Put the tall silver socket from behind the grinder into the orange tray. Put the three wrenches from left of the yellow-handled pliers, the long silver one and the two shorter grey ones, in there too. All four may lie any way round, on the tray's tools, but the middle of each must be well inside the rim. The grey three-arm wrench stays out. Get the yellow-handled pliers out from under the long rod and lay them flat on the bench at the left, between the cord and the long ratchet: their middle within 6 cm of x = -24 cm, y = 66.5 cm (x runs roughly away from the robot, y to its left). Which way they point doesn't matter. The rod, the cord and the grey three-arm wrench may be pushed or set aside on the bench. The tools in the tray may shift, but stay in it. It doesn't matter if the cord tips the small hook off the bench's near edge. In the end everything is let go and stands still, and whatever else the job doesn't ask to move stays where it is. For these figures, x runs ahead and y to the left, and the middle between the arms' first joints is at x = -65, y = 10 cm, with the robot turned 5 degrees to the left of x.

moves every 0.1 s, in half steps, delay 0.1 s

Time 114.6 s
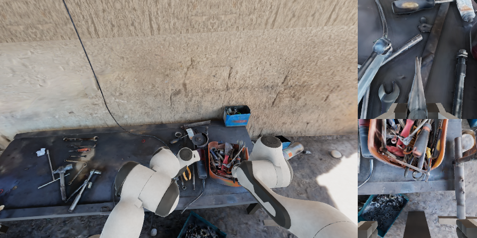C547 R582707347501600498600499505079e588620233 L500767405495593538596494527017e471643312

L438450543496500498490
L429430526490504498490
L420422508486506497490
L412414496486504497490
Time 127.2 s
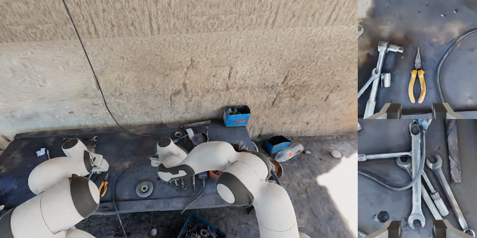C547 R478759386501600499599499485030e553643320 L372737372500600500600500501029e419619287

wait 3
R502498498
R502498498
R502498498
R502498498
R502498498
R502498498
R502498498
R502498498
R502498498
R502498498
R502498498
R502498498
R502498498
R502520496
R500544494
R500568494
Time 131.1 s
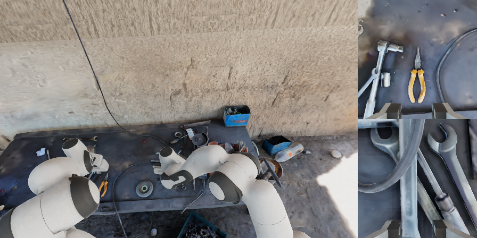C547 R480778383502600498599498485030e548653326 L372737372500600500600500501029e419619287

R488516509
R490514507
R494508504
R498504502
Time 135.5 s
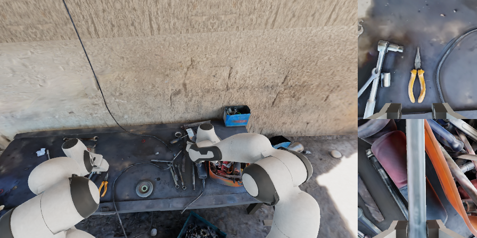C547 R530751398496599490588499452018e574631316 L372737372500600500600500501029e419619287

R579470482496500504490
R579470482496502506490
R589472484496502506490
R573472480494502506490
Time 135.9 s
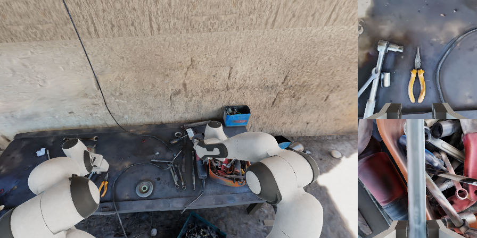C547 R542751401496599490587499451018e577630316 L372737372500600500600500501029e419619287

R575480480494502506490
R575486482496500506490
R581492484496500506490
R569512479496500506490
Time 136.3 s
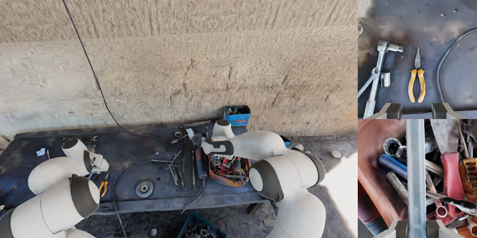C547 R553751404496599490586498449018e580630316 L372737372500600500600500501029e419619287

R551526477496500506490
R529538473496500506490
R515538475498498508490
R507534476498498508490
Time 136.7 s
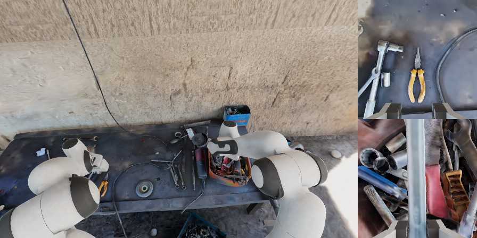C547 R562755404496599489586497449018e583631318 L372737372500600500600500501029e419619287

R507524478498498506490
R507516480498498506490
R507506482500498506490
R505504482500498506490
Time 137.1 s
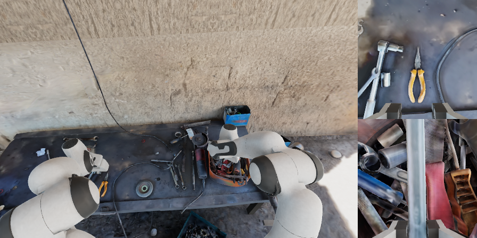C547 R562761403496599488586497449018e583634321 L372737372500600500600500501029e419619287

R505504482500498506490
R503508482498498506490
R503508482498498506490
R503504482
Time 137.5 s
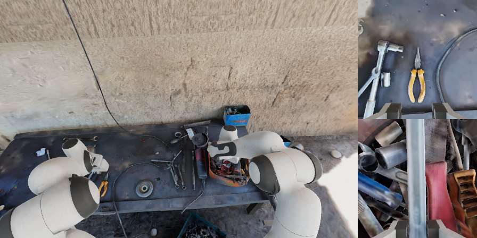C547 R562763403496599488586498449018e583634322 L372737371500600500600500501029e419619287

R505500482
R505496482
R505496482
R505496482
R505496482
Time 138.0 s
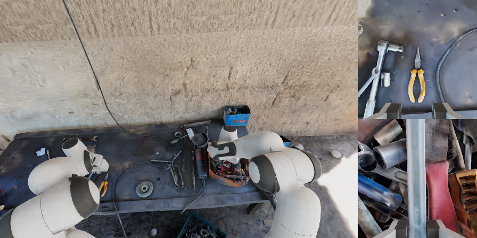C547 R562764403495599488586498449018e583635322 L372737371500600500600500501029e419619287

R503496482
R503496482
R503496484
R503496484
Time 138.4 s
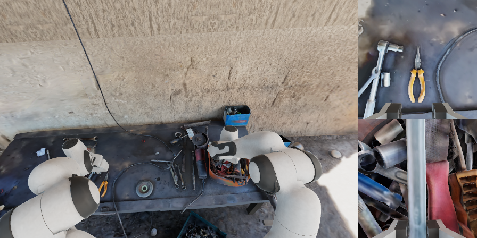C547 R562764403493599488586500450018e583635322 L372737371500600500600500501029e419619287

R503496484
R501496488
R500498492
R498498496
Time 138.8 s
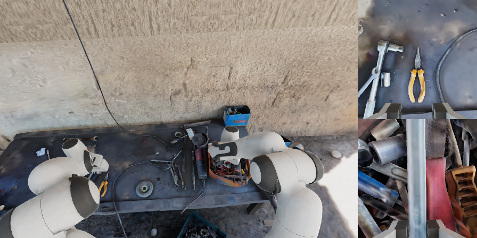C547 R563764401493599488586500450018e583634321 L372737371500600500600500501029e419619287

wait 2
R498498498500502500514
R498498498500502500509
R498498498500500500509
hold
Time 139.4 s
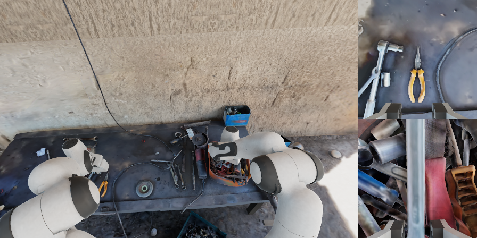C547 R563763401493599488586500450026e583634321 L372737371500600500600500501029e419619287

hold
hold
R498470500
R498440500
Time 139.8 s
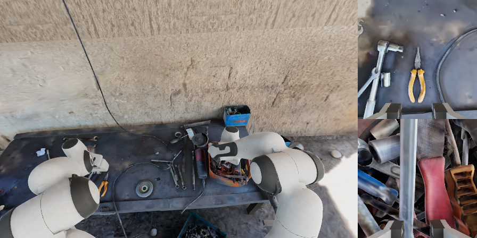C547 R563763401493599488586500450026e583633320 L372737371500600500600500501029e419619287

R482404493500496500500
R465376488504492500500
R439398481506482500500
R423430472508476498500
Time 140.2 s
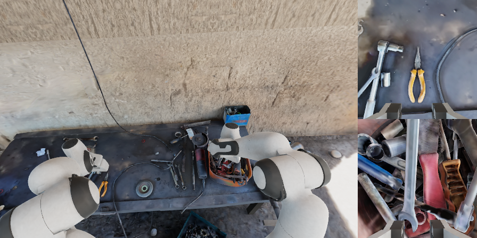C547 R560753399493599486588499452026e583629315 L372737371500600500600500501029e419619287

R412466466508472498500
R433490477506476498500
R433498483508476498500
R433498487510474498500
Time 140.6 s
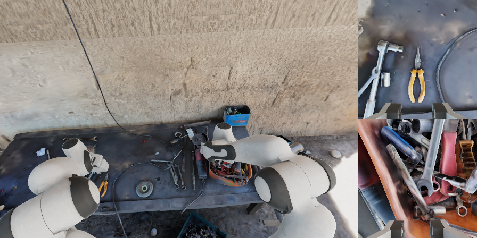C547 R549747391495599486593500462026e580624308 L372737371500600500600500501029e419619287

R423494486512470499500
R436492493512474497500
R432490491514474497500
R428490488514472497500
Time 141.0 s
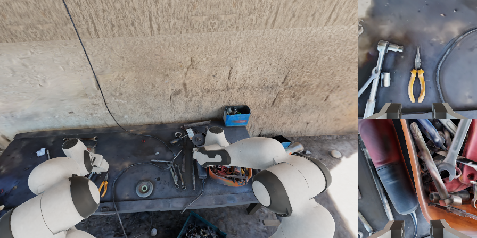C547 R538748386495599487596501474026e577624307 L372737371500600500600500501029e419619287

R419490484514470497500
R434490491512474497500
R430498491512474499500
R428506490514472499500
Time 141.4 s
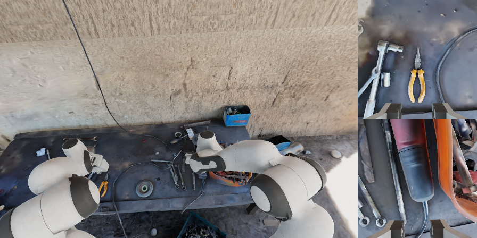C547 R528748381497599489599501486026e574624305 L372737371500600500600500501029e419619287

R421514486514468499500
R432512493512474499500
R430528497512472499500
R430542501512472501500
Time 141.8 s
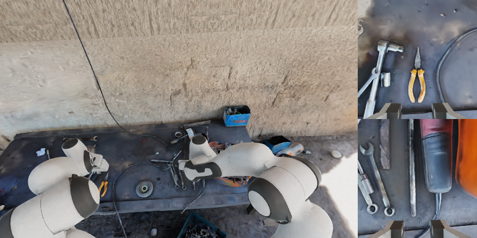C547 R519749375499600492600501499026e572624304 L372737371500600500600500501029e419619287

R426556500512470501500
R432554505510476500500
R436554507508478500500
R441548513508482500500
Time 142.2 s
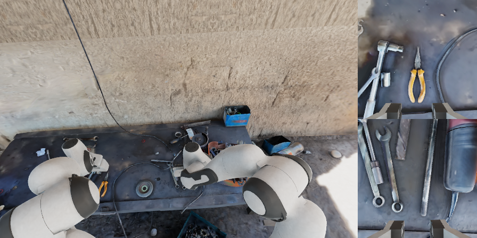C547 R511755371500600495599500512026e568626307 L372737371500600500600500501029e419619287

R445542517508484500500
R449536523508486500500
R453532526508488502500
R456528530508492502500
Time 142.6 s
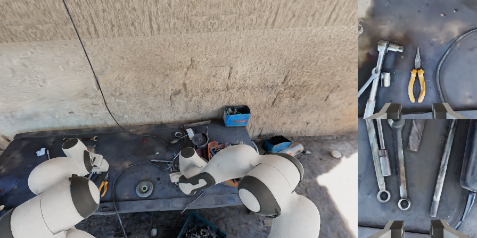C547 R507760368501600496598500520026e566628309 L372737371500600500600500501029e419619287

R458526530508492500500
R460524532508492500500
R460524532508492500500
R460526530508494500500
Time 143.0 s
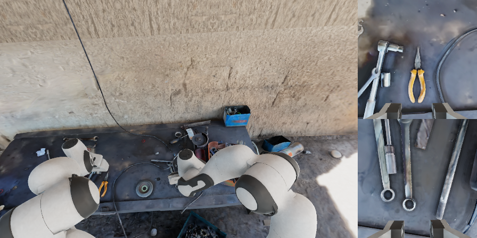C547 R505762367501600496597500524026e565630311 L372737372500600500600500501029e419619287

R464524532508496500500
R468520532508496500500
R470516535508498500500
R472512537508500502500
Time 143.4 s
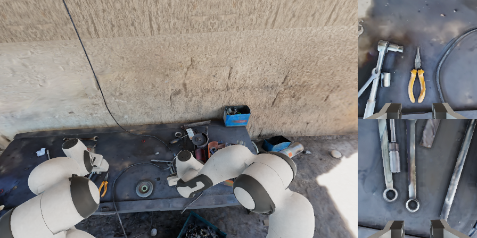C547 R503764366501600496596500527026e563631312 L372737372500600500600500501029e419619287

R472512537508500502500
R474512535508500500500
R476512531506500500500
R479508523
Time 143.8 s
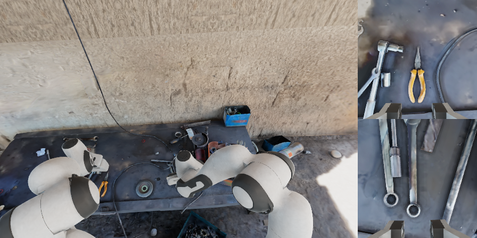C547 R502765368501600498596499527026e563632313 L372737372500600500600500501029e419619287

R487502515
R494498508
R502494502
R504492498
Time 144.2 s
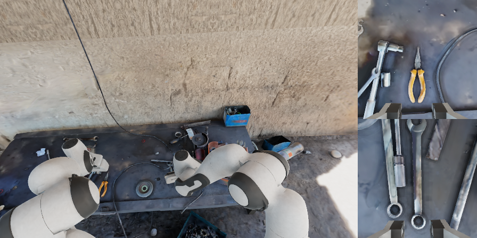C547 R499766371500600499596500527026e561634315 L372737372500600500600500501029e419619287

R504494496
R504494496
R504494496
R504494496
R504494496
R504494496
R504494496
R504494496
R504496496
R504496494
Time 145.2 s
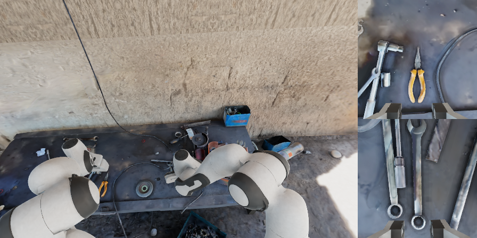C547 R499765371500600500596500527026e561634315 L372737372500600500600500501029e419619287

R504498496
R502500496
hold
hold
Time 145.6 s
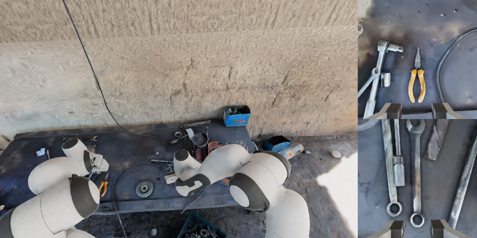C547 R500765371501600500596499527026e561633314 L372737372500600500600500501029e419619287

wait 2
R495522512
R493542522
R493544524
R489558527500498502500
R482564531
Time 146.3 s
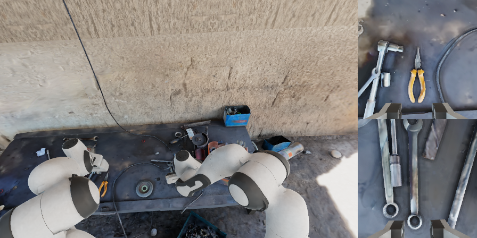C547 R501767371501600500596499527026e561634315 L372737372500600500600500501029e419619287

R478564531
R479562527
R481556523
R483550519
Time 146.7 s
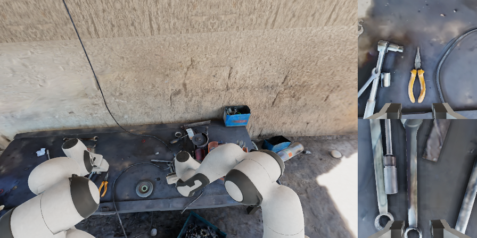C547 R501773373500600500596500527026e559638319 L372737372500600500600500501029e419619287

R483544517
R485540515
R485534515
R485532515
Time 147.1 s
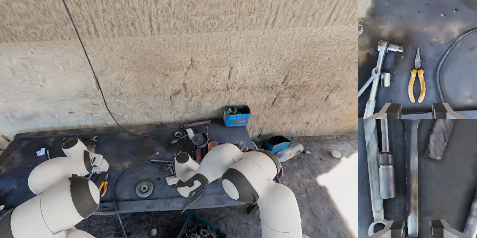C547 R501777373500600500596500527026e558641321 L372737372500600500600500501029e419619287

R485530515
R485530515
R487530515
R487532515
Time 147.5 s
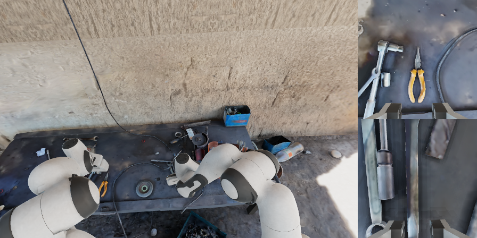C547 R500778373500600500596500527026e558641322 L372737372500600500600500501029e419619287

R487532515
R485530515
R485526515
R485524515
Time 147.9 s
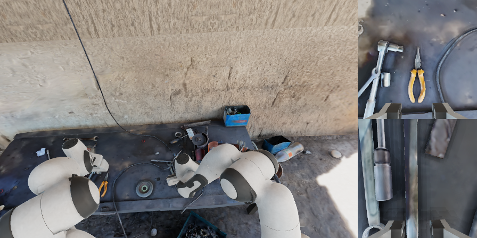C547 R501779373500600499596500527026e557642322 L372737372500600500600500501029e419619287

R485522515
R487522513
R487522511
R492518508
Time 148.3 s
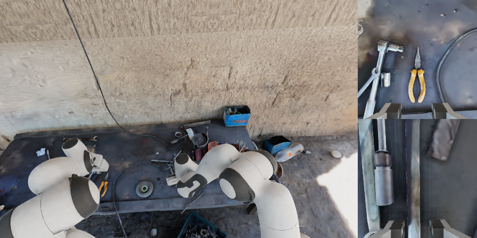C547 R500780374500600500596500528026e557643323 L372737372500600500600500501029e419619287

R496510506
hold
hold
hold
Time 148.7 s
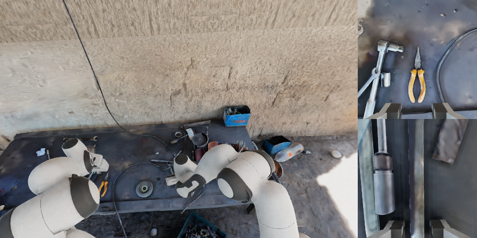C547 R499782375500600500596500528026e556645324 L372737372500600500600500501029e419619287

hold
R500500502500500500475
R500500502500500500475
R502500500500500500488
R504500500500500500488
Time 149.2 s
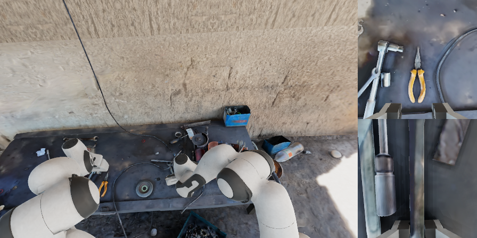C547 R498782375500600500596500528013e556645324 L372737372500600500600500501029e419619287

R504500500500500500488
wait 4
R506478500
R508454500500502500490
R520422505500510500490
R534388508498516498490
R561364513498520498490
R582350512496522500490
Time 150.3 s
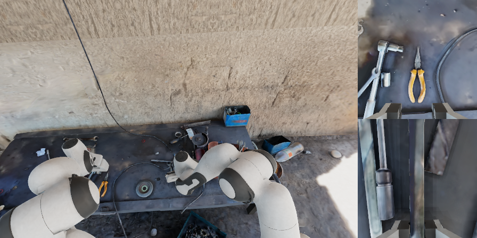C547 R500776379500600502597499524013e558642322 L372737371500600500600500501029e419619287

R602354511496522502490
R616362508494522502490
R614390504494524502490
R606416499494526502490
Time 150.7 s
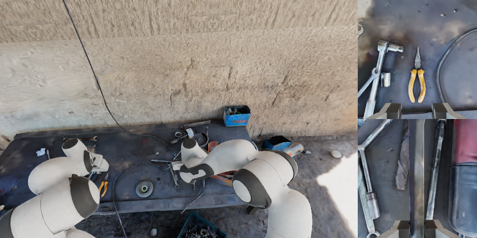C547 R512758387501600502599499510013e566632315 L372737371500600500600500501029e419619287

R587440490494522502490
R585460490494526502490
R588470494494530502490
R584474496496532502490
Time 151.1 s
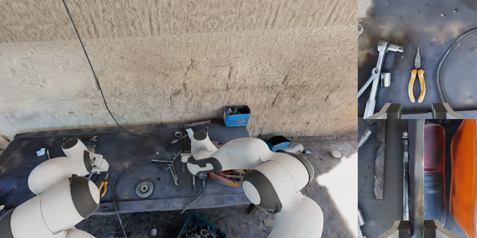C547 R525751392501600502600499497013e572628311 L372737371500600500600500501029e419619287

R588474500496534502490
R588474500496536504490
R580472498496534504490
R584472500496536504490
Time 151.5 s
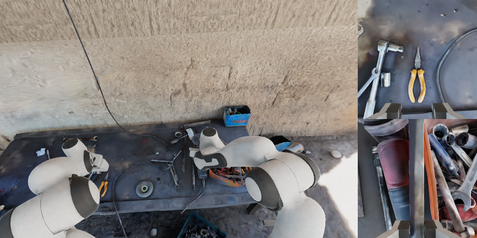C547 R538751397502600502598499480013e575627311 L372737371500600500600500501029e419619287

R584472502496538504490
R578472502496534504490
R578480504496536504490
R580486508496536504490
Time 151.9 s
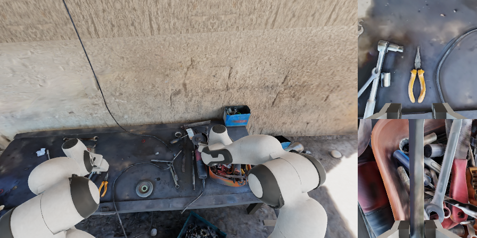C547 R550750401502600502593499464013e578627312 L372737371500600500600500501029e419619287

R566488503496532504490
R548508496496522506490
R528526491496512506490
R517536489496506506490
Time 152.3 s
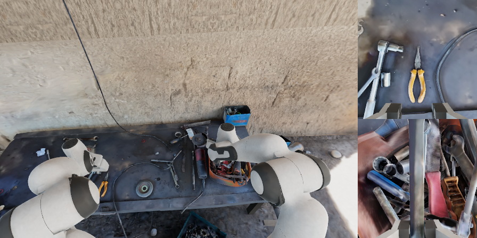C547 R561751404503600501587498451013e580628313 L372737371500600500600500501029e419619287

R511538489498504506490
R507534488498504506490
R504526490498502506490
R504518490498502506490
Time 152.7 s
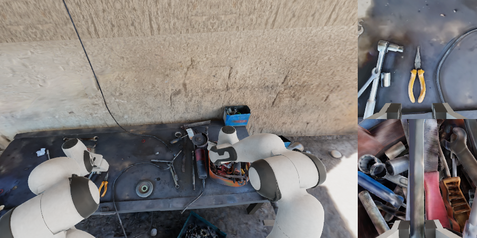C547 R563757403503600500587498450013e580630316 L372737371500600500600500501029e419619287

R502508492500502506490
R502504494
R500506494
R500508492
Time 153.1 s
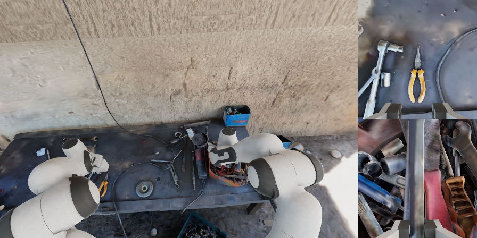C547 R564760403503600500586498450013e580631318 L372737371500600500600500501029e419619287

R500510492
R500506492
R500502492
R500498492
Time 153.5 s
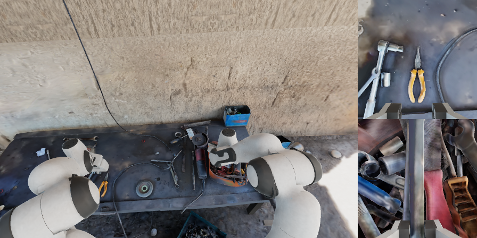C547 R564762403502600501586498450013e580632319 L372737371500600500600500501029e419619287

R500498492
R500498492
R500498492
R500498492
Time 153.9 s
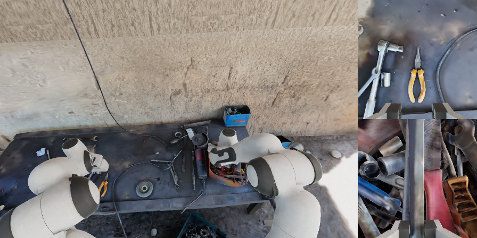C547 R564762403501600501586499449013e580632319 L372737371500600500600500501029e419619287

R498498492
R498498492
R498498492
R498498492
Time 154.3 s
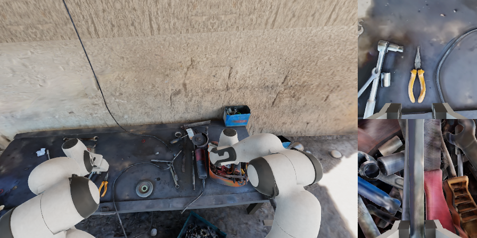C547 R564762403500600500586500449013e580632319 L372737371500600500600500501029e419619287

R498498492
R498496492
R498496496
R500494498
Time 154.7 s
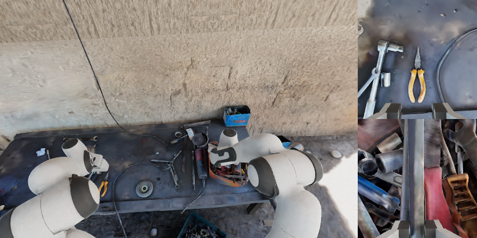C547 R564763403500600500586500449013e580632319 L372737371500600500600500501029e419619287

R500492498
R500492500
R500492500
R500494502
R500496502
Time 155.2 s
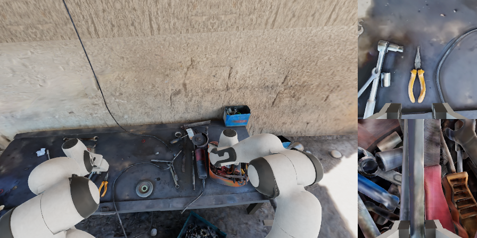C547 R564762402500600500586500449013e580632319 L372737371500600500600500501029e419619287

hold
hold
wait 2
R500500500500500500515
R500500500500500500515
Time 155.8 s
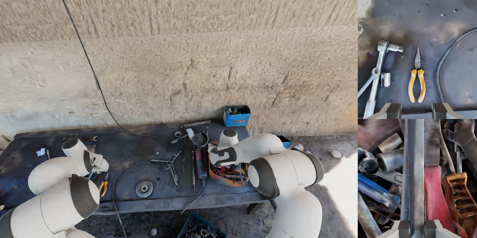C547 R564762402500600500586500449013e581632318 L372737371500600500600500501029e419619287

R500500500500500500515
hold
hold
hold
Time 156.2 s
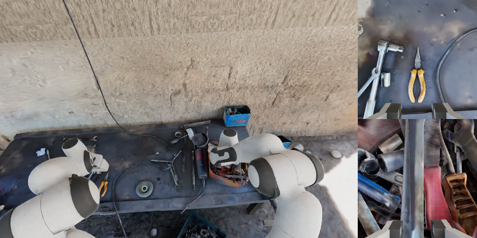C547 R564761402500600500586500449028e581631318 L372737371500600500600500501029e419619287

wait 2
R500472500
R500442500
R484408493498496500500
R467382484498490500500
R441406471498482500500
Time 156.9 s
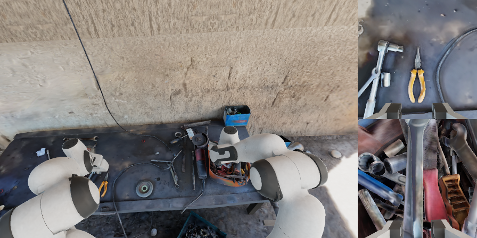C547 R563755403500600500586500450028e581629314 L372737371500600500600500501029e419619287

R424440462500476500500
R414478454500472498500
R436502463498478498500
R438508467498478498500
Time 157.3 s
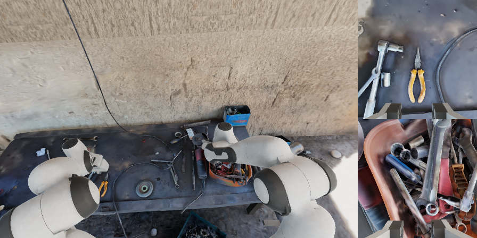C547 R551744398499600500592501460028e579624306 L372737371500600500600500501029e419619287

R437508471500476498500
R427504470500472498500
R441502477502478498500
R437502475502476498500
